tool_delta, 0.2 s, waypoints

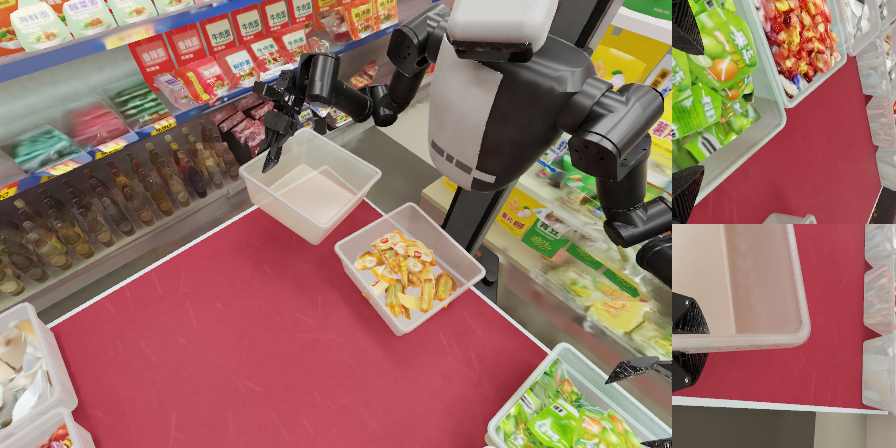R -207 716 749, -37 67 -64, -81 9 57, 4. L 514 715 116, -80 58 -14, -18 -1 98, 92. Camera 928, 0 79 61, 100 0 0

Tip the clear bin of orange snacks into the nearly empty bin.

R417522551502487517496
